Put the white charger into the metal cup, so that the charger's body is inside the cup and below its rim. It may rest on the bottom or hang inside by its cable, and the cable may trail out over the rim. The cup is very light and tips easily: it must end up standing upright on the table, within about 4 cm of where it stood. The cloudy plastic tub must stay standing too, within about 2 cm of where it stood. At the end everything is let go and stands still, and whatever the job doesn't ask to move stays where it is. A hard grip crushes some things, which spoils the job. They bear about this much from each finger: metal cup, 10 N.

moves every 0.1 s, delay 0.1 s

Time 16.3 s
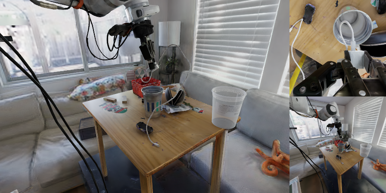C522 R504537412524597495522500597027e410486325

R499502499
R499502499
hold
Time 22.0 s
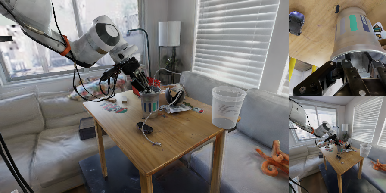C522 R500567413553584489522499598027e403483321

R499500500499501500514
R499500499499501500514
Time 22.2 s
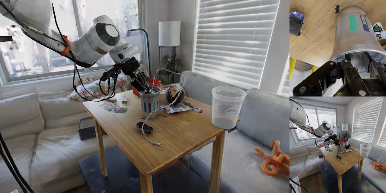C522 R500567413553584489522499598031e403483321

R500500500499500500507
hold
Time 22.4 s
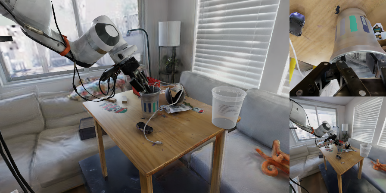C522 R499567413552584488522500598041e403483321

hold
hold
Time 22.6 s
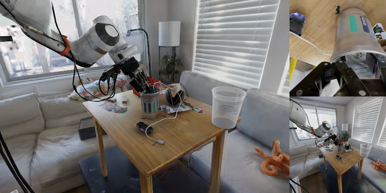C522 R499567413552584488522500597041e403483321

hold
hold
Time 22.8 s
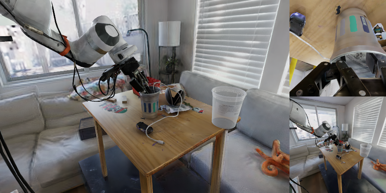C522 R499567413552584488522500597041e403483321

hold
hold
